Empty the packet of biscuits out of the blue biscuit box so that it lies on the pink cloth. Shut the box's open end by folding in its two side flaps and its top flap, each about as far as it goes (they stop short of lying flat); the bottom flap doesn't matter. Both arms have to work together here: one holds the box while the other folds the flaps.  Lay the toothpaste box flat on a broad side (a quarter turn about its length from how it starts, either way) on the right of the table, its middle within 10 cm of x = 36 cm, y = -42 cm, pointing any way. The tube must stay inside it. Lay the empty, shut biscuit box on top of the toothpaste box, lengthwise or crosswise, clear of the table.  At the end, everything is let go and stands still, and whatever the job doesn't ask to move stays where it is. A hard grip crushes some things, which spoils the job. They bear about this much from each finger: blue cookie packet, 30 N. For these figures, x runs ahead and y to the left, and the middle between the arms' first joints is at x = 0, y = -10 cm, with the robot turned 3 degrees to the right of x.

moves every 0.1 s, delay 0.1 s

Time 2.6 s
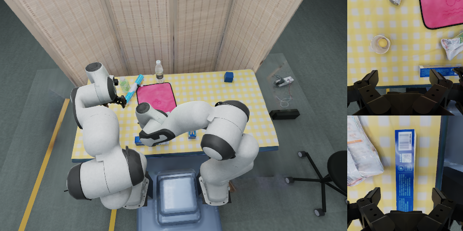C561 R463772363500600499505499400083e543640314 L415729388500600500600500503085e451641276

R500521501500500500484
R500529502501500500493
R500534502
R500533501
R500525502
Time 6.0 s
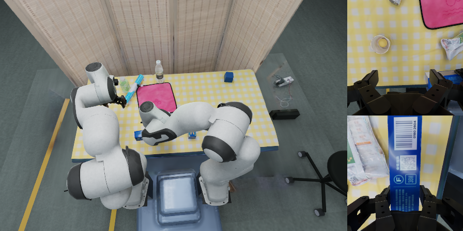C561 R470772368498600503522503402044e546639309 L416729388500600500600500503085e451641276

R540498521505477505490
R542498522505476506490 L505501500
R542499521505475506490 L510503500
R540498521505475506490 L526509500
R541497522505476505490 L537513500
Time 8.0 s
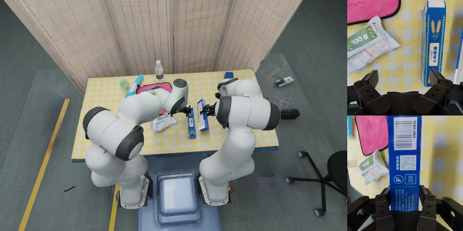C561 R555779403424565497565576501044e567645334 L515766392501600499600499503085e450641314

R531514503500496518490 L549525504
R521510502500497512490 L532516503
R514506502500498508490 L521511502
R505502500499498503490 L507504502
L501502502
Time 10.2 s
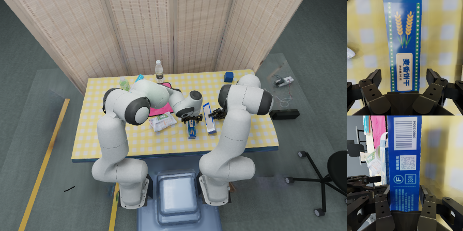C561 R565791403413549492549587503044e575662357 L530792393499600500600501504075e453656346

R501501502501501500515 L501515501500500500460
R501500502501501500515 L501510501500500500460
R500500501500500500515 L502504501500500499460
R499500500500500501509 L502501501500500499460
L501501501500500500460
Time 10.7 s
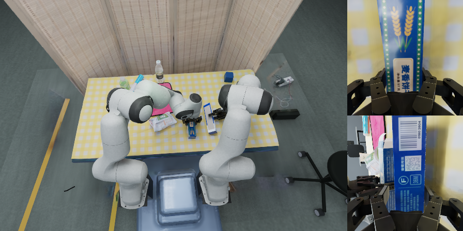C561 R566792404413549493549587504059e575662357 L531798393500600500600500504047e455659349

L500501500500500500460
L500501500500500500460
L500501500500500500460
hold
R503500501 L500497500
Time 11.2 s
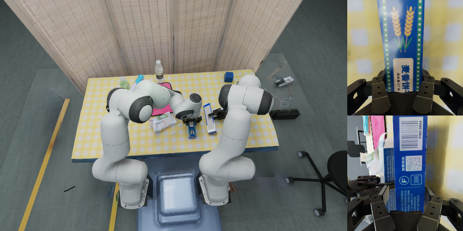C561 R565792404413548493548588504058e576663358 L531798393500600500600500504047e454658348

R505499501 L500492500
R511499501 L500473500
R514499499 L500456499
R517498499 L498445498
R517497499 L498447497
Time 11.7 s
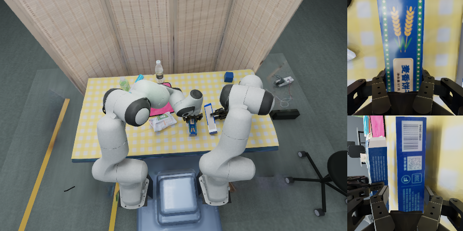C561 R571792405413548493548588503058e578663357 L531783394499600501600500504047e452653342

R516484500 L499465497
R516472500 L499481498
R513458500 L501496498
R511452499
R506467498
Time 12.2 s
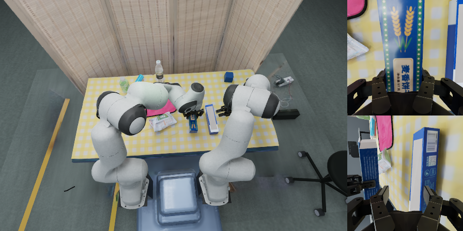C561 R578778406412548493548588504058e580659353 L530774394499600501600500504047e451647334

R503484497 L501499498
R500500497 L501499498
R499502498
hold
hold
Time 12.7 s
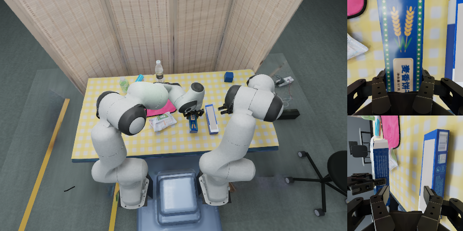C561 R579772405412548493548588504058e579655348 L531773393500600500600500504047e450647334

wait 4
L493500504500502500490
L486500507499503500490
L470500516498505501490
L461500521497508501490
L449499527496511501490
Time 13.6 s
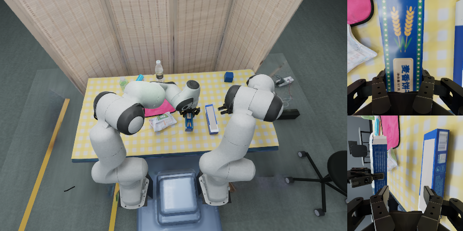C561 R579772405413548493548588504058e579655348 L520773399498600497600501496047e447647333

L444500530495512501490
L441500531495512501490
L443500531495512501490
L445500531495512501490
L445500532495512501490
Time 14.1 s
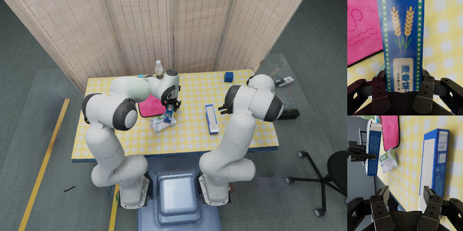C561 R579772405413548493548588504058e579655348 L492773412496599490597502475047e440647335

L443501533495512502490
L442501533495512502490
L450502531494511503490
L457502529493510503490
L474504523489507506490
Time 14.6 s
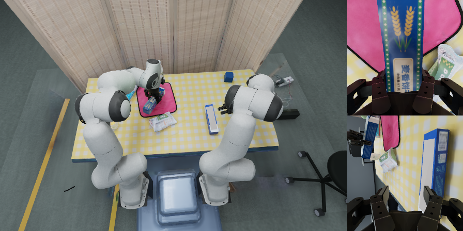C561 R579772405413548493548588504058e579655348 L462773427490598481589500455047e432652343

L485505521487504508490
L499506517485503510490
L505505515485501511490
L505500513486500510490
L505497514487500509490
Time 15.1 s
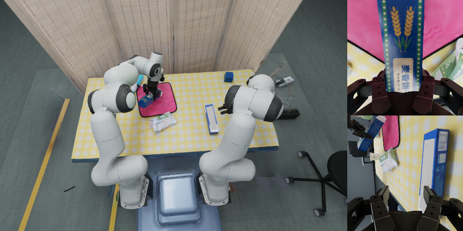C561 R579772405413548493548588504058e579655348 L458776435475586455586499450047e435671361

L504494512489500508490
L503494510490500508490
L504495509492500506490
L502496508493500505490
L499498504497500503490
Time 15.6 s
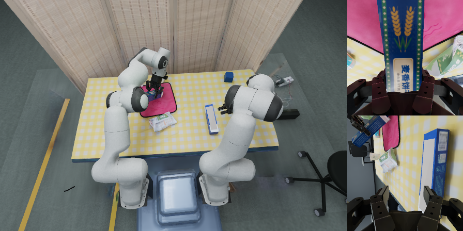C561 R579772405413548493548588504058e579655348 L460773439467574441587499450047e443686371

L497500500
L493502493503501500490
L491503489504500499490
L489505483505500498490
L489506481505500497490
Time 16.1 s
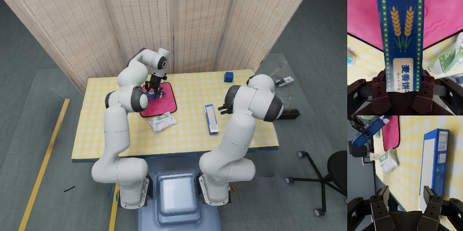C561 R579772405413548493548588504058e579655348 L457773436467576443586500450047e441682368

L489508480506500497490
L488508480507499497490
L488510480508500496490
L488512480508500496490
L487512478507500496490
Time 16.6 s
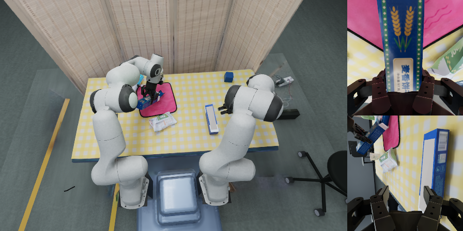C561 R579772405413548493548588504058e579655348 L452777427472583452586500450047e434667359

L487512479507500496490
L487509479506500497490
L487506479505500498490
L491504483503500498490
L493502487
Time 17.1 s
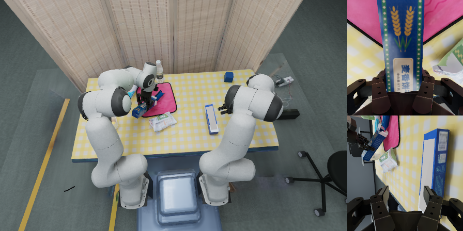C561 R579772405413548493548588504058e579655348 L445781415477589460587500450047e430656348

L496502494
L498501498
hold
hold
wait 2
R496496501497502498460 L500494500503502498490
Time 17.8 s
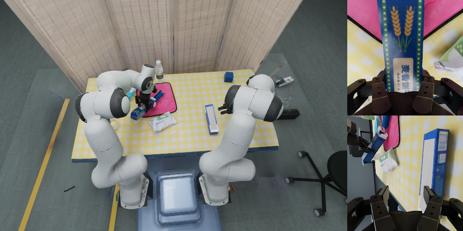C561 R579772405413548493548588504058e578654347 L444781414477589461587500450047e430652343

R493492502495504497460 L501486500504504496490
R483483505490507495460 L509475497507508491490
R477478506485510494460 L518470495509511487490
R469471508482513491463 L534470491513513484490
R466467508479515490472 L543472488514515482490
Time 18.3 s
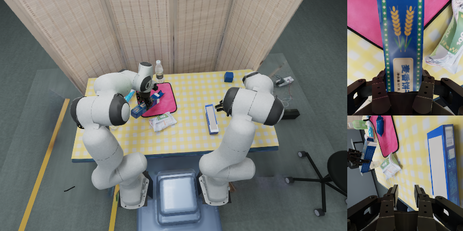C561 R570763408417556495555580476019e574648337 L452769413489597478576494436047e435645330

R466466508479515489481 L554479487515516481490
R467468508478515490490 L556484486514516481490
R467469509478515490500 L557489486514516481490
R467468508478515490500 L558489487514516480490
R468467509478515489500 L554491488514515481490
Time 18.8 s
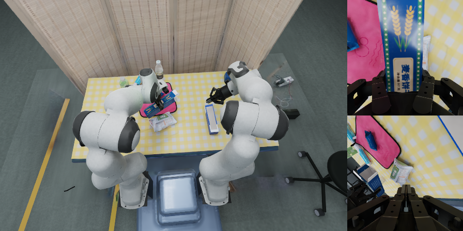C561 R551745411428569492555549433001e568640320 L482760408520598504550494414047e446638309

R468467509478515490499 L550493489513514483490
R468468509479515490499 L537495492509510487490
R468468508478515490499 L527496495506507490490
R474472507482512492499 L511497499503504495490
R479477507485509494499 L504499500
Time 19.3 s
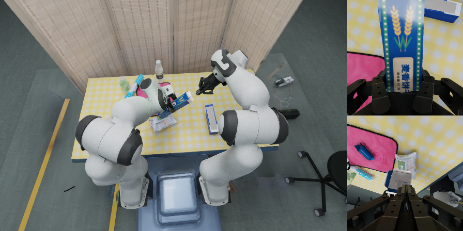C561 R534728415439577482539510408001e565638314 L500757405541590514534500406047e449638303

R490488504491506496499
R494494503495503497499
R497498501
hold
hold
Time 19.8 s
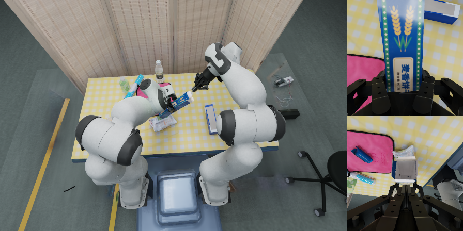C561 R531725416441578479533500406001e563638315 L499757405541590514534500406047e448638303

hold
R496503499
R490507498
R485514497
R484519498
R493523500
R501523502
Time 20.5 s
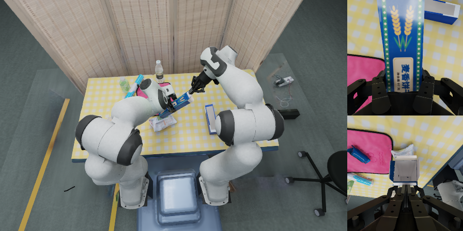C561 R526731415441578478534499406001e563638316 L500757405541590514534500406047e448638303

R504523503
R503522502
R498518500
R495515499
R494510499
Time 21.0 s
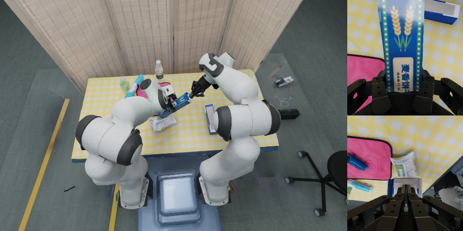C561 R527742415441578478533499406001e562640321 L500757405541590514534500406047e448638303

R495508500
R497504501
R498502500
R503499502
R507496505
R514492507500500500540
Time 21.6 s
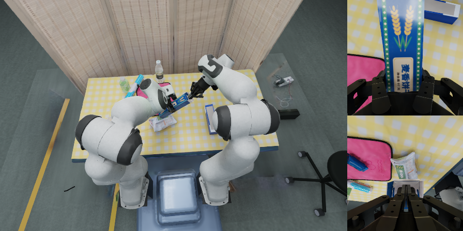C561 R526743415441578479533499406001e561640321 L500757405541590514534500406047e448638303

R517489507500499500540 L498502498
R511493505500499500540 L498501499
R503497502500500500540
R497502499500500500540
R497501499500500500540
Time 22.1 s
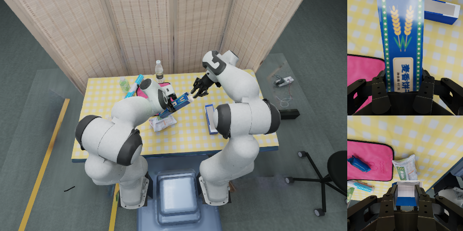C561 R531740418441578479534499406034e562640322 L500757405541590514534500406047e448638303

R492504498500500500540
R487506497500500500532
R487506497500501500524
R491504498501501500515
R496501499501500501460
